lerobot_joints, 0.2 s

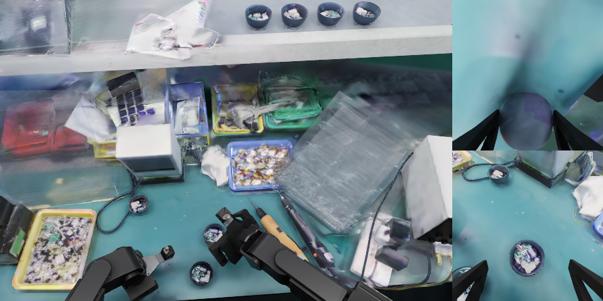R joints -16 17 53 -79 -24 0 27, 402 7 98, 54 54 -65, 71 -71 -1, 91. L joints 8 -25 -29 77 14 -39 -69, 303 222 25, -1 0 -100, -87 -50 1, 58. Camera 111 13 940, 54 -4 -84, -7 -100 0
{"right_j1.pos": -15.6, "right_j2.pos": 16.8, "right_j3.pos": 52.5, "right_j4.pos": -79.1, "right_j5.pos": -23.8, "right_j6.pos": -0.3, "right_j7.pos": 27.0, "right_grip.pos": 91, "left_j1.pos": 7.9, "left_j2.pos": -25.1, "left_j3.pos": -28.7, "left_j4.pos": 76.7, "left_j5.pos": 13.6, "left_j6.pos": -38.7, "left_j7.pos": -68.8, "left_grip.pos": 58}

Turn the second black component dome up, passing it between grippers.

{"right_j1.pos": -15.7, "right_j2.pos": 16.8, "right_j3.pos": 52.6, "right_j4.pos": -79.1, "right_j5.pos": -23.7, "right_j6.pos": -0.3, "right_j7.pos": 27.0, "right_grip.pos": 92, "left_j1.pos": 7.8, "left_j2.pos": -25.1, "left_j3.pos": -28.8, "left_j4.pos": 76.7, "left_j5.pos": 13.3, "left_j6.pos": -38.6, "left_j7.pos": -68.3, "left_grip.pos": 47}
